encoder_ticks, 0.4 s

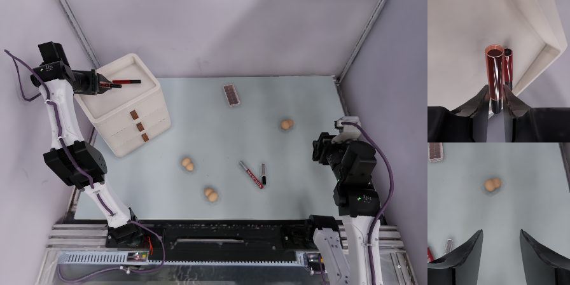R joints -4 31 43 -31 -5 -2, 240 -312 253, 95 1 -31, 1 -100 0, 42. L joints 22 111 124 -68 17 -68, 453 403 289, 64 -8 -77, 76 -8 64, 14. Camera -175 7 949, 51 3 -86, 1 -100 -2
2002,2401,2542,1693,1992,2030,42,2297,3307,3457,1276,2245,1279,14

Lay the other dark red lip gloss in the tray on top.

2002,2401,2542,1693,1992,2030,42,2295,3260,3354,1380,2202,1208,0
